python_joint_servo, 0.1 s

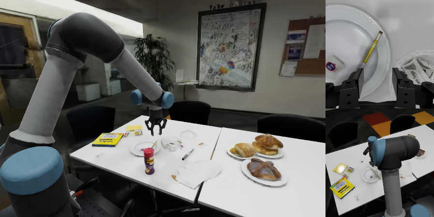R joints -184 -60 101 -132 -90 -51, 614 89 100, 0 0 -100, 73 -68 0, 37. Camera -94 -457 527, 78 55 -29, 56 -83 -3
arm.servo_j([-3.215, -1.040, 1.770, -2.297, -1.573, -0.891])
arm.gripper.move(0.037)

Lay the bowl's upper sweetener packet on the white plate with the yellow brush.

arm.servo_j([-3.310, -1.021, 1.722, -2.271, -1.572, -1.338])
